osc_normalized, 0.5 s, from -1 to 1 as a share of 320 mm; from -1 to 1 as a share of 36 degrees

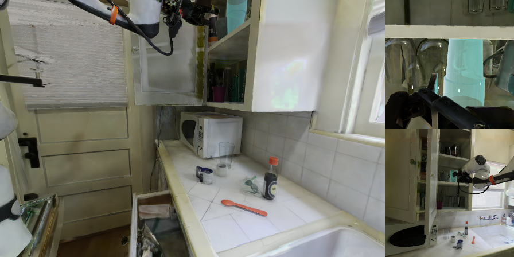R 712 -15 711, 95 -28 -14, 28 96 0, 89. Camera 235 -569 386, 55 81 -19, 83 -56 1

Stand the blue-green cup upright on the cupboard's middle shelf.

[-0.001, 0.001, -0.001, 0.000, 0.000, 0.000, -0.99]
